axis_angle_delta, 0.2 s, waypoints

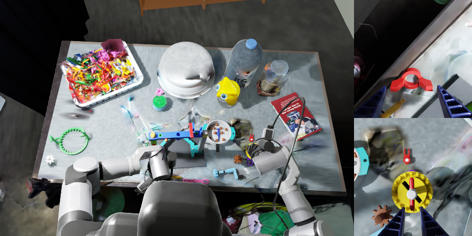R 421 -378 150, 46 -11 -88, -22 -98 1, 22. L 294 58 39, -6 6 -100, 71 70 0, 70. Camera 39 -12 1326, 40 0 -91, 5 -100 2

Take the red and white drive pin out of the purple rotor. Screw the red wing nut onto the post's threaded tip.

right position: 0.4 -0.2 -0.7; rotation: -0.73 -0.43 0.54 0.3; gripper: 2.1
left position: -0.2 0.1 -1.0; rotation: 0.12 0.99 0.02 0.2; gripper: 7.1
